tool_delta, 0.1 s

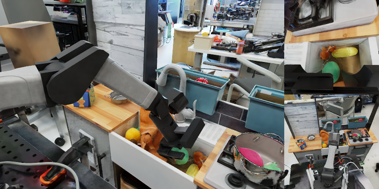R 125 493 485, 55 83 -11, -59 30 -75, 68. Camera 599, 0 47 88, 100 0 0

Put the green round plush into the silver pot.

R495505502499498497501
